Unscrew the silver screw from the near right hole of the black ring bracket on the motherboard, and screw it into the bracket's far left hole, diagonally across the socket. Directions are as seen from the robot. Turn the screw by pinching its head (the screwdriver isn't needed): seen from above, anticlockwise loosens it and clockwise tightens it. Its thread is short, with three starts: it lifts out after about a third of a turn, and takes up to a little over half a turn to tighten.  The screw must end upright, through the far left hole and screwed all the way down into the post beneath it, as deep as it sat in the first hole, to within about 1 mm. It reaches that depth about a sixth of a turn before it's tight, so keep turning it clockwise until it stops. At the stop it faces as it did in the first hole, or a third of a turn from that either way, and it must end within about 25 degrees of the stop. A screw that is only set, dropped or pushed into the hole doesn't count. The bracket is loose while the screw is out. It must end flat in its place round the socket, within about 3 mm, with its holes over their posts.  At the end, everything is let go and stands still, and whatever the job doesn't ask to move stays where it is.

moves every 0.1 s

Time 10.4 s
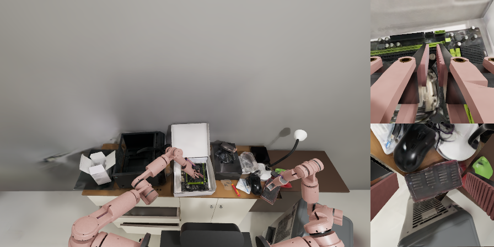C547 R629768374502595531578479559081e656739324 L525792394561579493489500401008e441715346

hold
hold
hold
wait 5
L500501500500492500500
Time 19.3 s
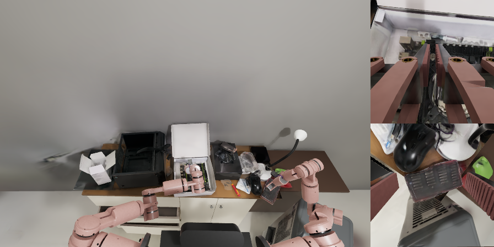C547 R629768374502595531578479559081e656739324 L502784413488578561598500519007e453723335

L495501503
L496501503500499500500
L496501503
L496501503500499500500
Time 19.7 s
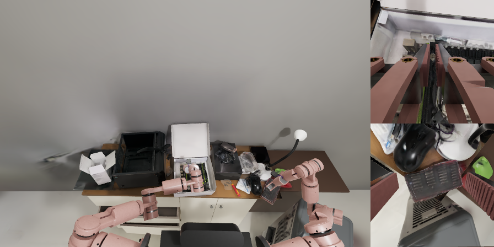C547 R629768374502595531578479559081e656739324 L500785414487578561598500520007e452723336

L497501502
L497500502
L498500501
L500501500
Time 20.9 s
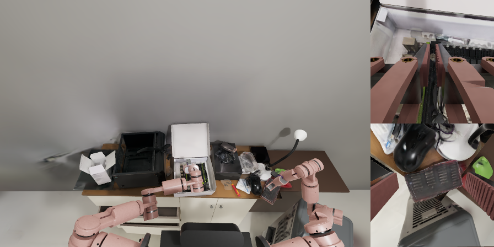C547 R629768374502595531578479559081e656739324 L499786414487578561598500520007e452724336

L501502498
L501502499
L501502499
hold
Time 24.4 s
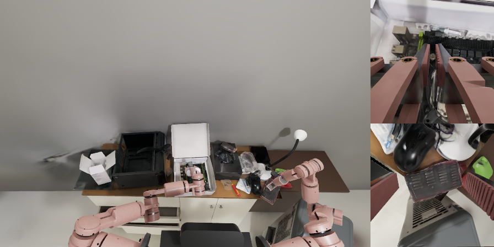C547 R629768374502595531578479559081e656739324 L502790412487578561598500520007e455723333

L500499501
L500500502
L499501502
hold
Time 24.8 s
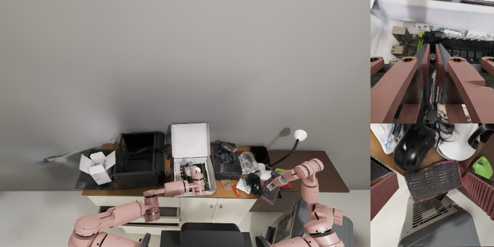C547 R629768374502595531578479559081e656739324 L502790413487578561598500520007e455723334

L499501500
L499501500
L499501501
L499501501
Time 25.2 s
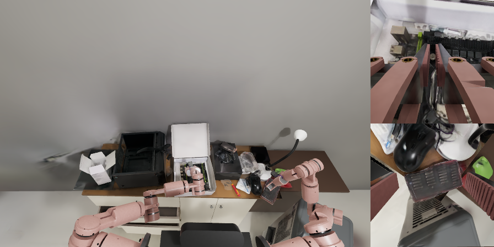C547 R629768374502595531578479559081e656739324 L502790413488578561598500520007e455723334

L501501500
L502500500
hold
L501501500
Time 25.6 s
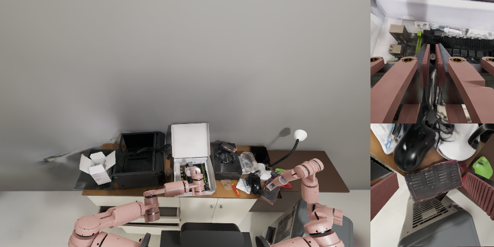C547 R629768374502595531578479559081e656739324 L502791413487578561598500520007e455723333

L501502500
L500502500
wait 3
L500499500
L499498499
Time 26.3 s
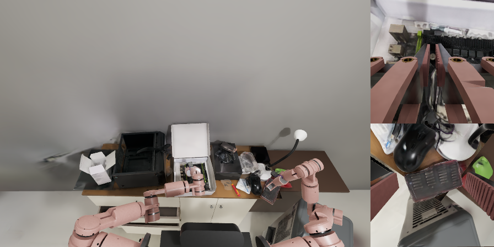C547 R629768374502595531578479559081e656739324 L503791412487578561598500520007e455723333

hold
hold
hold
hold
L500501500500505500500
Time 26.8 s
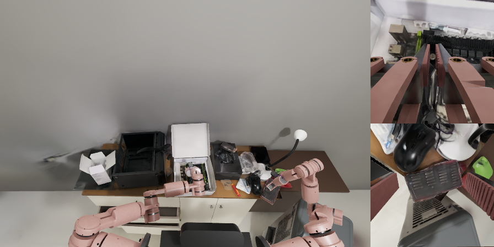C547 R629768374502595531578479559081e656739324 L503791412489578561598500518007e454724333

L499502500500508500500
L497503500500508500500
L499502500500508500500
L498503500499505500500
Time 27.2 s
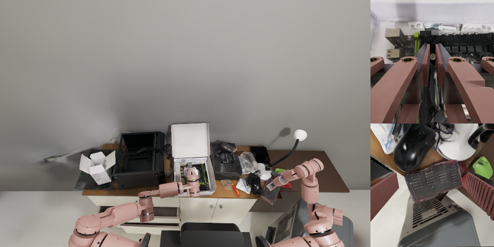C547 R629768374502595531578479559081e656739324 L503791412497578562600499506007e446731335

L499502500499508500500
L501501499500513500500
L500502499500510500500e484517495
L498503500500512500500e483517494
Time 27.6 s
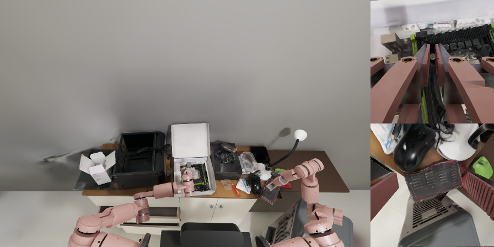C547 R629768374502595531578479559081e656739324 L503792412505578562600500492007e440735335

L500503498500517500500
L499502499500517500500
L498501501500517500500
L498500502500517500500e476507501
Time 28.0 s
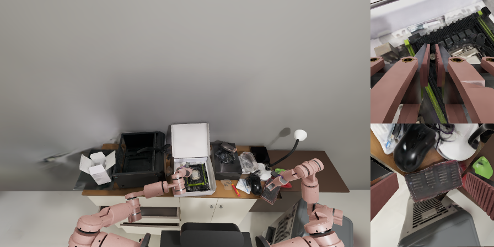C547 R629768374502595531578479559081e656739324 L504792412523578558593500463007e427739337

L498498502500517500500e478505501
L499499501499518500500
L498500501500518500500
L498499501501517500500
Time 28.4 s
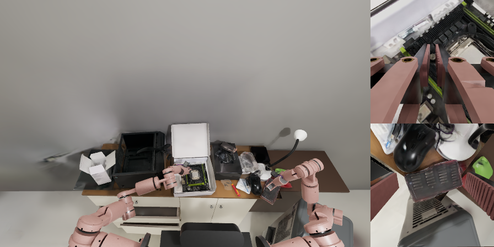C547 R629768374502595531578479559081e656739324 L504792412537579550580500441007e418739339

L498499501500517501500
L498499502500509500500
L498500502
hold
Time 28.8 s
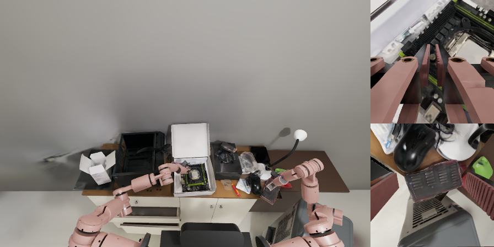C547 R629768374502595531578479559081e656739324 L503792412544579543571500429007e412736342

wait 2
L500500500500507500500
L500500500500514500500
L498500501500515501500
L498499501500516501500
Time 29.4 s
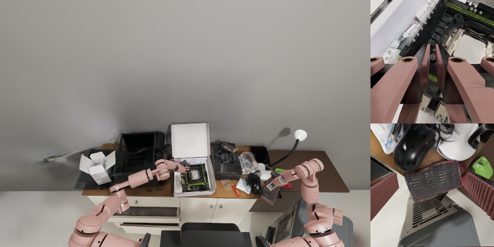C547 R629768374502595531578479559081e656739324 L504792411552579533554500416007e408732346

L499498501500516500500
L500498502500515500500
L500499501500513500500
L501498500500511499500
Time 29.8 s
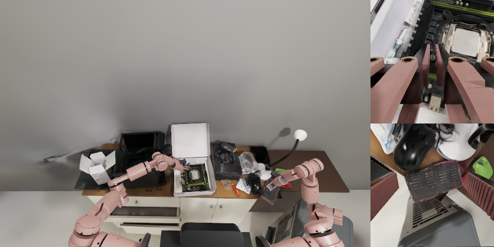C547 R629768374502595531578479559081e656739324 L504792411558579522536500407007e407726349

L502498500500509499500
L501499500500512500500
L500500499500515500500
L501498500500515500500
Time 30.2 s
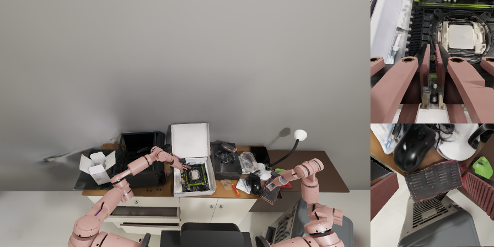C547 R629768374502595531578479559081e656739324 L504792411561578511517500401007e411720352

L502498500500515500500
L502498500499508500500
L502497501
hold
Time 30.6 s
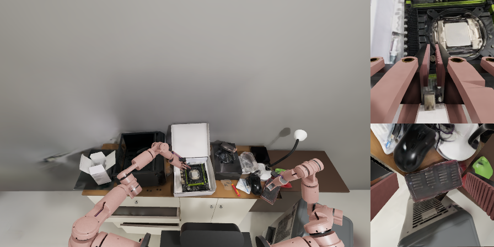C547 R629768374502595531578479559081e656739324 L504791411562579502504500400007e422712354

Le497504499
Le497505499
hold
hold
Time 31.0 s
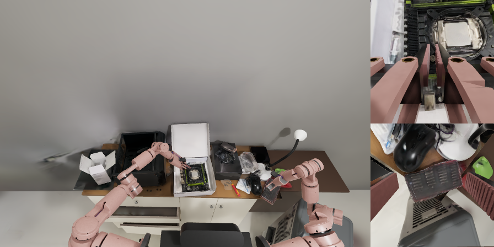C547 R629768374502595531578479559081e656739324 L504791411561579502503500400007e422713354

hold
L500500500501500500508e497504499
L500500500500500500508e497504499
L500500500500500500506
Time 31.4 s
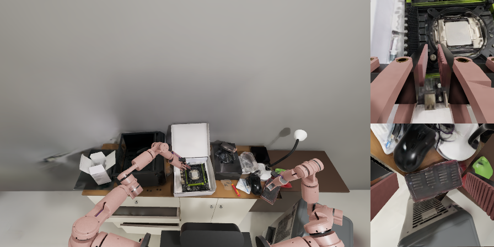C547 R629768374502595531578479559081e656739324 L504792411562579502503500400013e422713353

hold
hold
hold
L500496500
